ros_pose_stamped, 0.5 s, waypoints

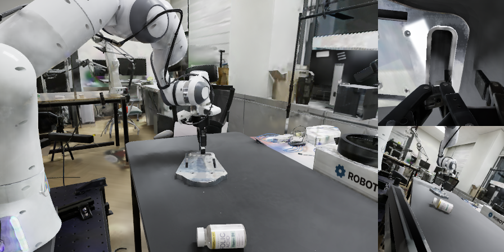R 616 363 31, 5 -1 -100, 34 94 1, 37. Camera 142 -552 410, 40 88 -25, 91 -41 0
pose: {position: {x: 0.6157, y: 0.3627, z: 0.0310}, orientation: {x: 0.170, y: 0.985, z: 0.000, w: 0.023}}
gripper: {position: 0.0372}

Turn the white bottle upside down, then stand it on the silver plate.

pose: {position: {x: 0.5622, y: 0.2455, z: 0.1091}, orientation: {x: 0.171, y: 0.985, z: -0.001, w: 0.024}}
gripper: {position: 0.0882}
